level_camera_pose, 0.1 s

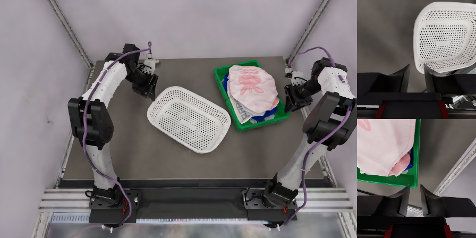R 471 774 479, -20 96 19, 96 16 24, 32. L -155 722 527, 42 89 20, 79 -24 -56, 40. Camera 860, -3 87 49, 100 4 0
R618694370480596519596516524032 L461680382542589520579476444040

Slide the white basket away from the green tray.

R617702370483597517597514522032
